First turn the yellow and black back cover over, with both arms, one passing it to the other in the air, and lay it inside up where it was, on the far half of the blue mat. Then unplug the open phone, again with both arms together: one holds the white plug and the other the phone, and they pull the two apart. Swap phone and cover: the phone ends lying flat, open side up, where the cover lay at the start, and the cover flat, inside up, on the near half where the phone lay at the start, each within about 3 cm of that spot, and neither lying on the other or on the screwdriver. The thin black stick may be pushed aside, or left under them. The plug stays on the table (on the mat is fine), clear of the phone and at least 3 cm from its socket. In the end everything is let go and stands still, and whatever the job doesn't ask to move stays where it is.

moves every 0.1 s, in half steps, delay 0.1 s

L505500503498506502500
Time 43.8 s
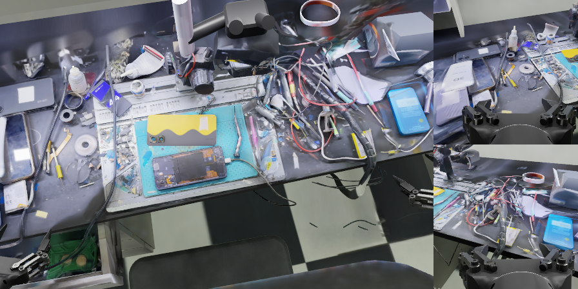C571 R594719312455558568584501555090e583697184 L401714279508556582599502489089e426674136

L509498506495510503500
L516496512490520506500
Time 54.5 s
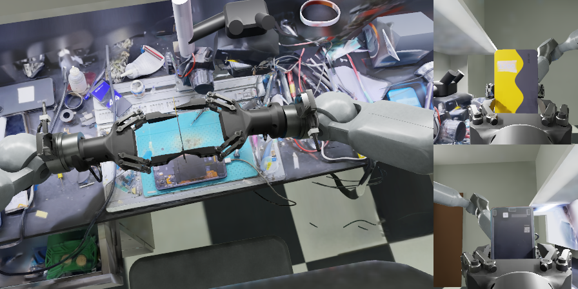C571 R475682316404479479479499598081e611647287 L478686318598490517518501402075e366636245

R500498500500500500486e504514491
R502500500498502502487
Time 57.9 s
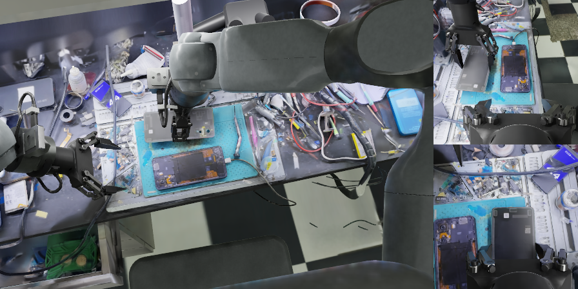C571 R470736339478598500488497599076e553604311 L447715309562577512519500402089e361619231

R493504496
R491500494
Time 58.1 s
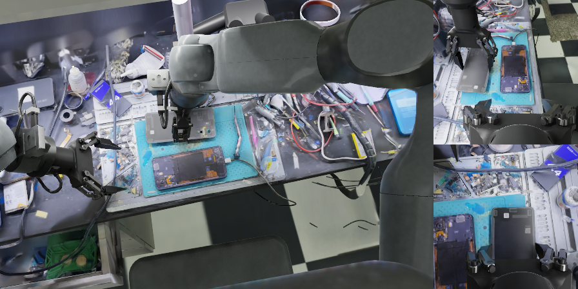C571 R470737339478598500487497599076e551604311 L447715309562577512519500402089e361619231

R493500494
R493500496
R493500496
R493500494
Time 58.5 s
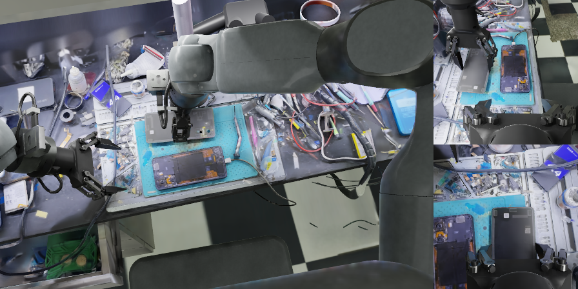C571 R469736339478598500487497599076e551604311 L447715309562578512519501402089e361619231

R497502495
hold
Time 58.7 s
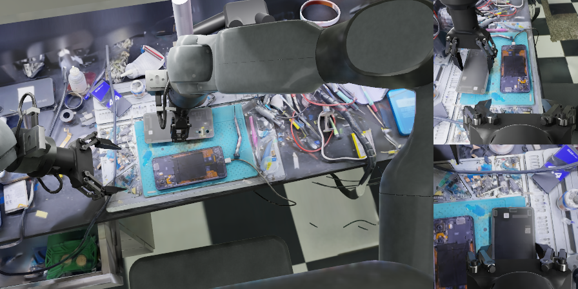C571 R469736339478598500487497599076e551604311 L447715309562578512519501402089e361619231

hold
hold
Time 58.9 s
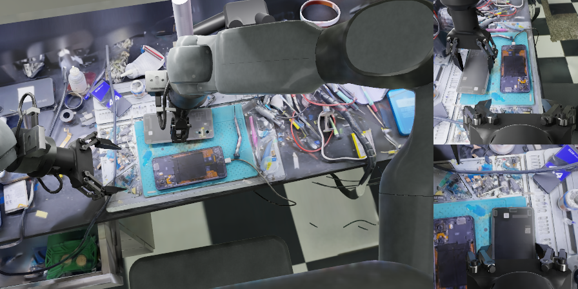C571 R469737339478598500487497599076e551604311 L447715309562578512519501402089e361619231

R500500500500500500516
R500500500500500500516
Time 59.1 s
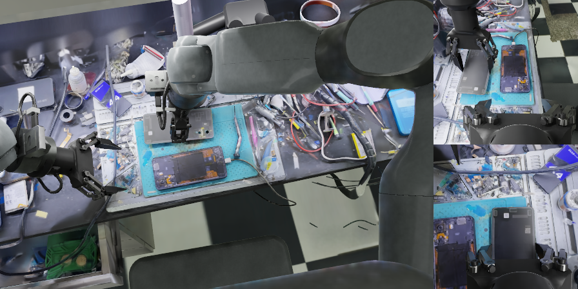C571 R469737339478598500487497599078e551604311 L447715309562578512519501402089e361619231

R500486498500500500512
R500472498e490464490
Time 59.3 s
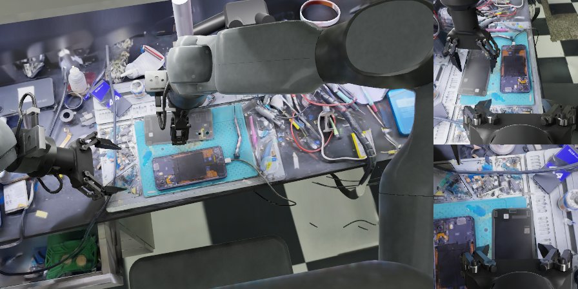C571 R469736338478598500487497599088e551604311 L447715309562578512519501402089e361619231

R506458493e495450485 L512504503499500504500
R515456489 L523508505499500506500
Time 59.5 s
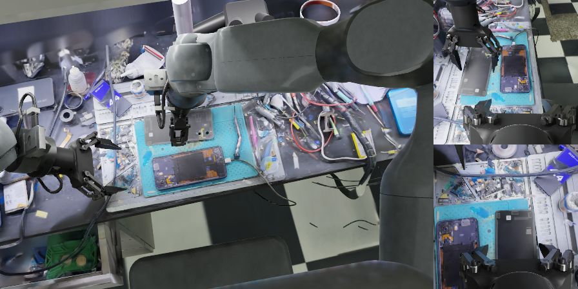C571 R469732337478598499487498599090e551599310 L447716310560579513519501402089e362619232

R528468467500498500500 L546512506498502508500
R541480454498496500500 L557520510497500512500
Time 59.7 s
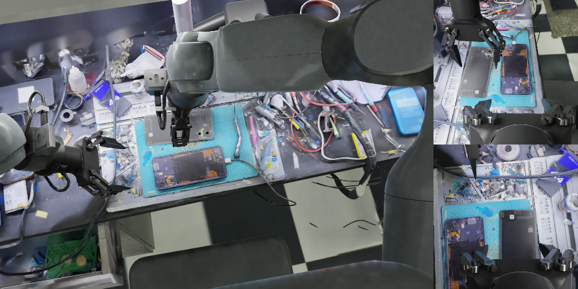C571 R471729334478598499486497599090e553596308 L451717311558581512519501402089e363618237

R566490443496496499500e542456478 L577524511497502516500
R584494445498496500500e549452472 L585528513496502520500
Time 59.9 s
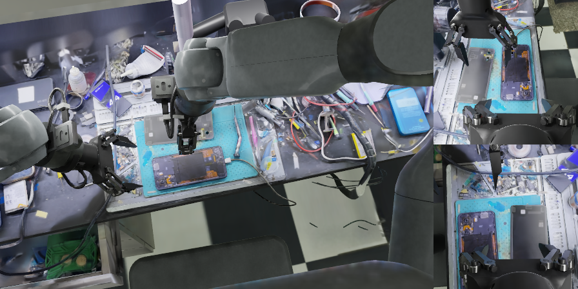C571 R475728329478598498484499599090e556593307 L456719312554583512520501402089e366618243

R595500459498496498500 L586528511494502517500
R592502473498496500500 L577526511495502513500
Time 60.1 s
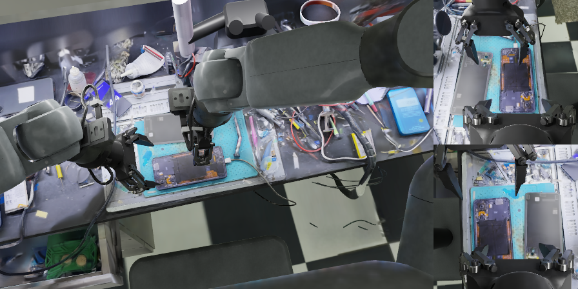C571 R483728324479598497482500598090e561589304 L465722313548587510519501402089e372617254

R580504483 L561524513498500508500e559482574
R566504488498500500500e533478481 L548522513499500504500e555476559
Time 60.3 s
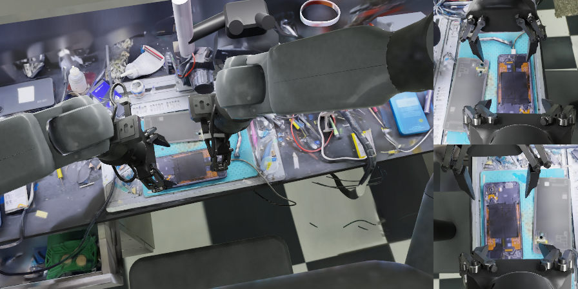C571 R492729321479598496480500598090e566587303 L473725314544589509519500402089e378617262

R545502491e512478484 L525520509
R535500498 L519514508
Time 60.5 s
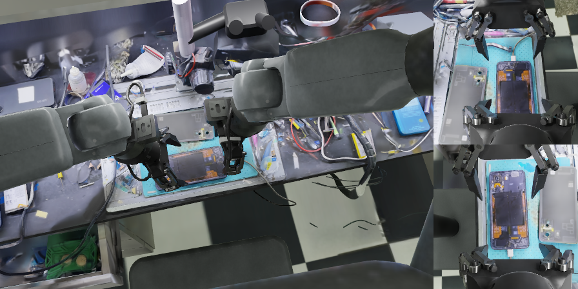C571 R499730319479598494480501598090e570585301 L478728315543590508518501402089e383615268

R518500500 L509508504e517488514
R508500502 L505500503e512484509
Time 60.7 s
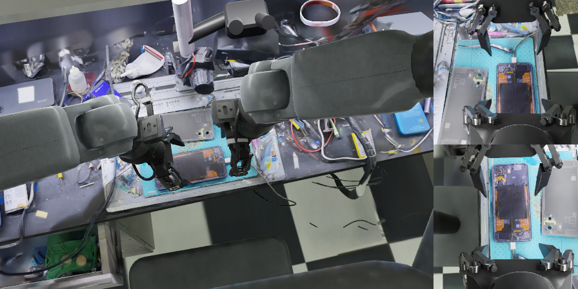C571 R501730319480598495480501598090e570584300 L480729315543590508518500402089e385614270

R502498502 L497500503
hold
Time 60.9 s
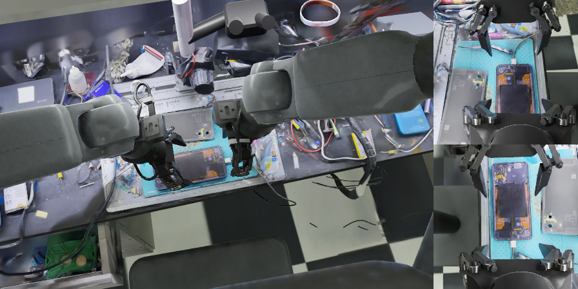C571 R501730319480598495480501598090e571584300 L480728316543590508518501402089e386613271

hold
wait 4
R500508500500498500460 L498508500
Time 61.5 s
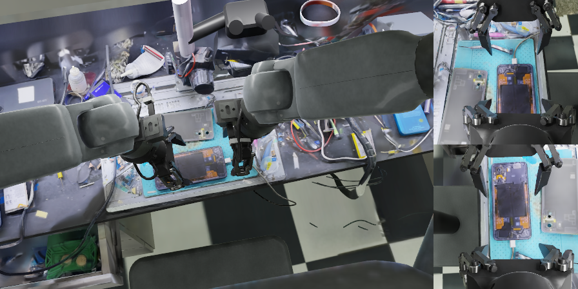C571 R501729319479598495480501598090e571584300 L480729316543590508518500402089e386613271

R500516500500498500460 L498516500
R500524498500498500460 L498522500
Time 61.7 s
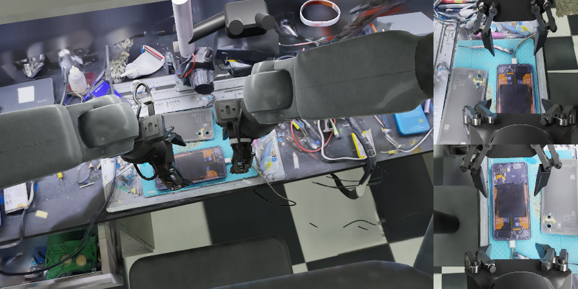C571 R501731319479598495479501598060e571585300 L479730316543590508519500402089e386614271

R501528496500498500467 L500524502500498500500e521484515
R501526496498500500479 L500522502e525478518
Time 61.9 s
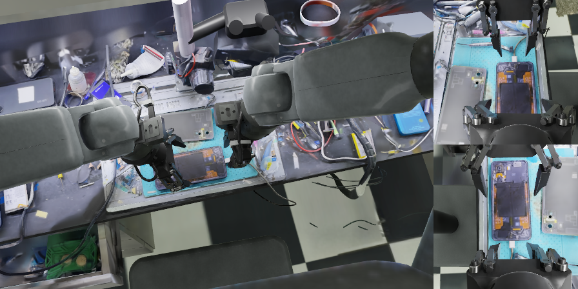C571 R501733319479598495479500598037e570586301 L480733316544590508520500402089e387614272

R501524496498500500490 L494520501
R500518498 L496516501
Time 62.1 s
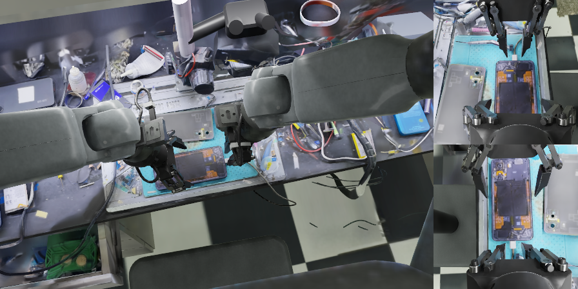C571 R501735319479598495479501598029e570587302 L480734316543590509520500402089e389613273

R501516496e485502505 L498512500
R500510498e487500503 L500506502e511488506
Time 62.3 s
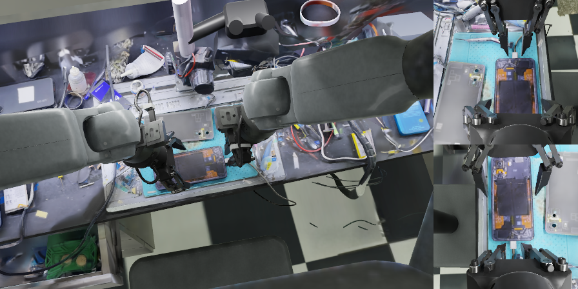C571 R501736319479598495479501598027e569588303 L479735316543590508520500402089e389613274

R502506498 Le511486506
hold
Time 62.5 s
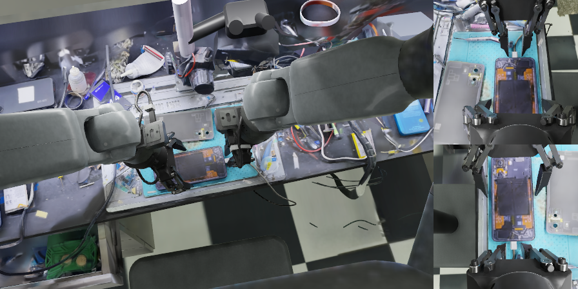C571 R501737319479598495479501598027e568588303 L479736316543590508520500402089e390612274

hold
hold
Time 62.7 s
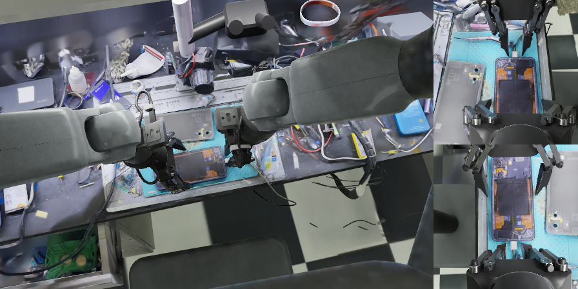C571 R501737319479598495479501598027e568588303 L479736316543590508520500402089e391612275

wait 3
R500500500500500500474 L500500500502500500460
R500502500500500500474 L500500500500500500460
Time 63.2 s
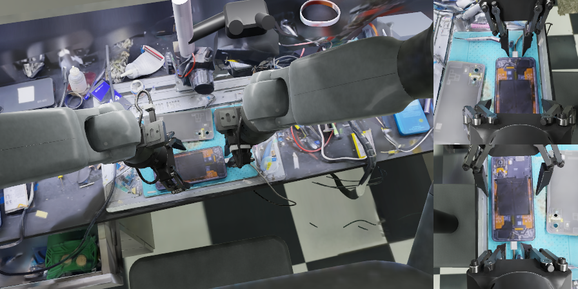C571 R501737319479598495479501598022e568588303 L479736316543590509520500402083e391612275

R500502500500500500485 L501500496500500500460
R500502498500500500491 L500500498500500500460e511484505
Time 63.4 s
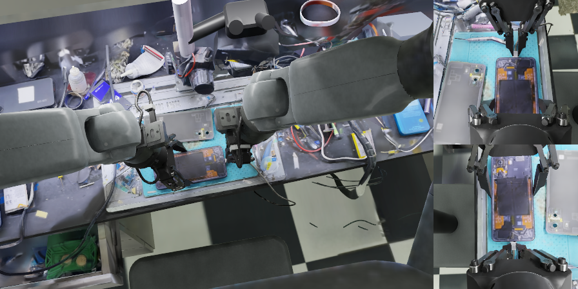C571 R501737319479598495479501598010e568588303 L479736316543590509520501402077e391611275

R502502498500500500491 L497498497500500500460e511480505
R502500498500500500491 L493498496
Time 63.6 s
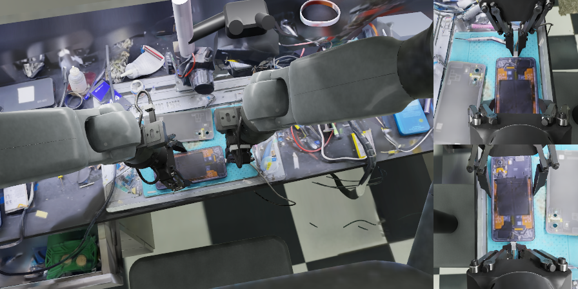C571 R501737319479598495479501598010e568588303 L479736316543590509520501402077e392610275

R506500501 L489498495
R509500504 L484498497
